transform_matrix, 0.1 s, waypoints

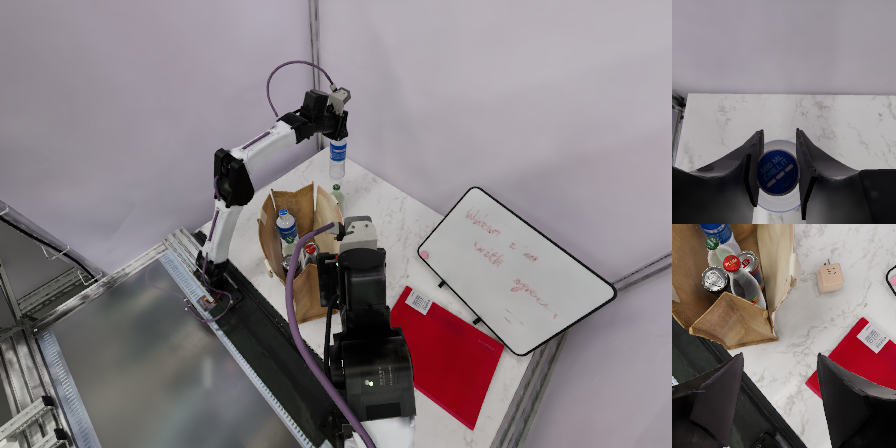R 183 -95 372, 55 63 -55, 76 -66 0, 59. L 636 334 270, 92 3 -39, 3 -100 0, 26. Camera -2 -240 858, 43 41 -80, 69 -72 0
right matrix: 0.359 0.755 0.548 0.183 0.416 -0.655 0.631 -0.095 0.836 0.001 -0.549 0.372; gripper: 0.059
left matrix: 0.393 0.029 0.919 0.636 0.010 -1.000 0.028 0.334 0.919 -0.002 -0.393 0.270; gripper: 0.026

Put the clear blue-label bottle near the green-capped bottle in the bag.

right matrix: 0.360 0.758 0.544 0.183 0.419 -0.652 0.632 -0.095 0.833 0.001 -0.553 0.372; gripper: 0.060
left matrix: 0.343 0.035 0.939 0.634 0.013 -0.999 0.033 0.334 0.939 0.001 -0.344 0.292; gripper: 0.000
